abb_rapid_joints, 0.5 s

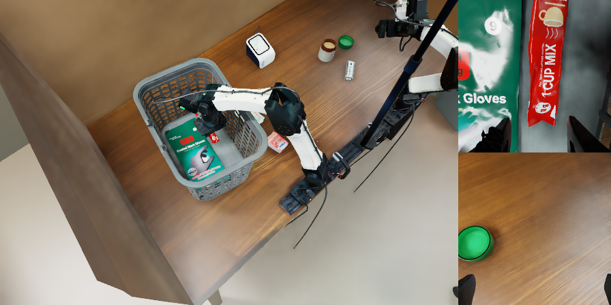R joints -34 56 35 -21 -1 0, 253 -420 158, 62 -41 -66, -55 -83 0, 100. L joints 26 119 96 -62 6 34, 383 421 81, 13 -6 -99, -15 -99 4, 39. Camera -178 797 1194, 36 -30 -89, -65 -76 -1
T_ROB_R: MoveAbsJ [-33.8,56.2,34.9,-20.7,-0.7,-0.4], vmax, fine, tool0;
T_ROB_R: g_MoveTo 100.3;
T_ROB_L: MoveAbsJ [26.4,119.0,95.8,-61.7,5.8,34.3], vmax, fine, tool0;
T_ROB_L: g_MoveTo 38.8;

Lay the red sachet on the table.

T_ROB_R: g_MoveTo 101.0;
T_ROB_L: MoveAbsJ [25.6,118.6,95.9,-61.6,6.0,34.0], vmax, fine, tool0;
T_ROB_L: g_MoveTo 38.4;
